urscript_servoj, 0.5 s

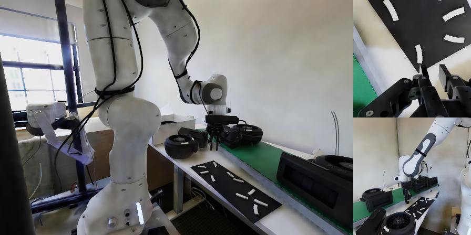R joints 17 -8 -10 -152 -2 145 -46, 416 50 97, 1 0 -100, -83 56 0, 22. Camera -75 -438 381, 48 85 -20, 87 -49 1
servoj([0.2896, -0.1476, -0.1758, -2.6555, -0.0404, 2.5258, -0.8052])
rq_move(192)

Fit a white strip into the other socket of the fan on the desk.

servoj([0.2937, 0.0700, -0.1861, -2.6345, 0.0294, 2.7099, -1.0108])
rq_move(191)
